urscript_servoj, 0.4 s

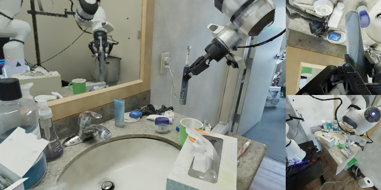R joints -9 18 -18 -113 62 131 -107, 646 -190 216, 51 42 -75, -61 79 3, 28. Camera 242 426 386, 68 -65 -33, -68 -73 4
servoj([-0.1627, 0.3161, -0.3136, -1.9671, 1.0895, 2.2847, -1.8630])
rq_move(173)

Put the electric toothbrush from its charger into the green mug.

servoj([-0.1271, 0.0896, -0.3082, -2.2485, 1.0754, 2.3768, -1.9189])
rq_move(254)
